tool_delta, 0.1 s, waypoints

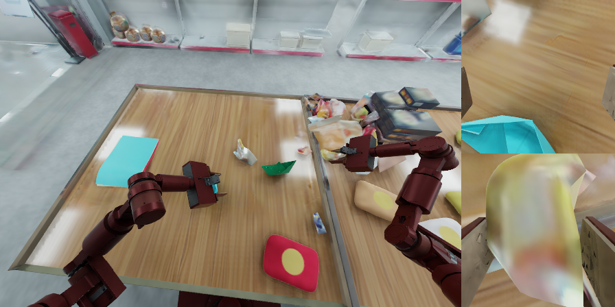R 480 611 366, -42 84 35, 38 -19 90, 45. L -34 564 212, 60 75 27, 30 9 -95, 70. Base. Head 0 58. Camera 744, 1 85 53, 100 -1 0

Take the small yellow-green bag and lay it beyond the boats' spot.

R576495526497503483498 L500501501499500499499 B500500500 E500499
